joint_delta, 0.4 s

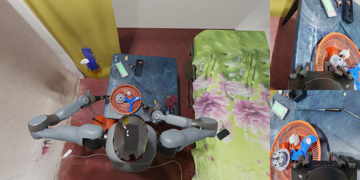R joints -18 29 -66 126 118 20 37, 323 -73 88, 47 40 -78, -24 -79 -56, 37. L joints 29 -6 44 -105 -113 19 4, 376 277 84, 39 -52 -76, 2 -82 57, 36. Camera 29 -10 1380, 32 2 -95, 8 -100 1

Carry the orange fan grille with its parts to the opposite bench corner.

R495458534545507482514501 L488537488480486523510501
